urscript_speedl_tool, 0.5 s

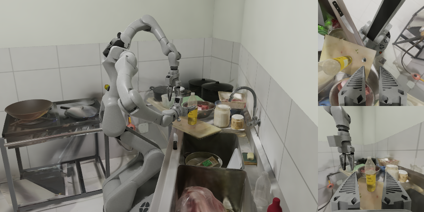R 191 661 1822, 42 10 90, 90 2 -43, 104. L 109 697 2040, 0 100 0, -84 0 55, 53. Base. Camera 1160, 0 34 94, 100 0 0

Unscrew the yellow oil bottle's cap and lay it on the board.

halt
